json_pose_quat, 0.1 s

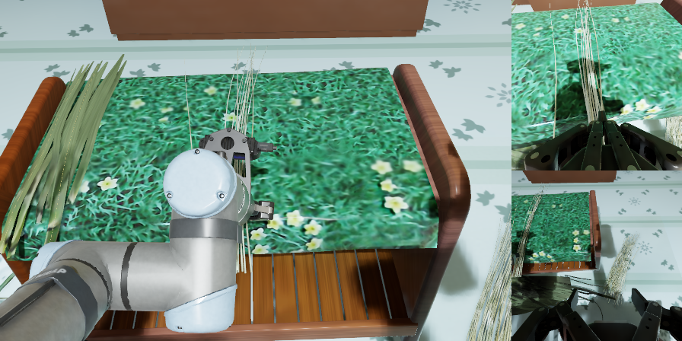R 378 -293 244, 48 1 -88, 0 -100 -1, 88. L 529 96 32, 57 -4 -82, -8 -100 -1, 2. Camera -15 8 662, 71 7 -70, 6 -100 -5
{"right": {"position": [0.378, -0.293, 0.244], "rotation": [0.005, -0.969, -0.001, -0.245], "gripper": 0.088}, "left": {"position": [0.529, 0.096, 0.032], "rotation": [0.009, 0.954, -0.039, 0.298], "gripper": 0.002}}

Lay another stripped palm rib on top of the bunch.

{"left": {"gripper": 0.018}}
